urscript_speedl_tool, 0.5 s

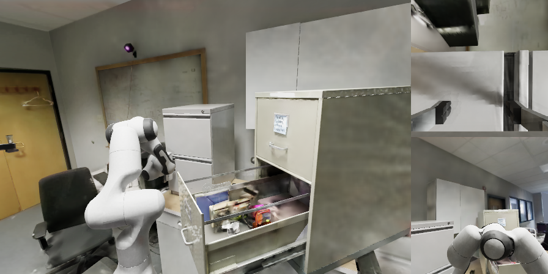R -257 506 1324, 46 12 88, 5 -99 11, 76. Camera 783, -1 23 97, 100 5 0

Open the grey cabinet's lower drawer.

speedl(in_tool([0.001, -0.007, 0.021, 0.00, 0.00, 0.00]), a=5)
rq_move(1)
